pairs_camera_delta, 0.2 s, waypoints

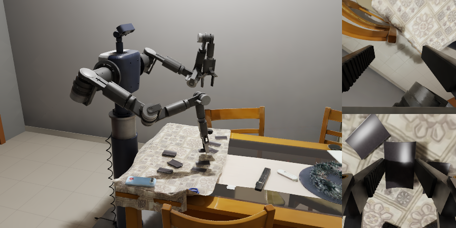R 208 209 1830, 17 92 36, 13 34 -93, 49. L 252 -192 2162, -5 94 35, -89 12 -45, 75. Camera 869, 0 -94 -34

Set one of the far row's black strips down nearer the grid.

R: position x=-16 y=-1 z=+28 rotation rx=-0.3 ry=+6.3 rz=+3.0 grip=-6 | L: position x=+0 y=+0 z=+0
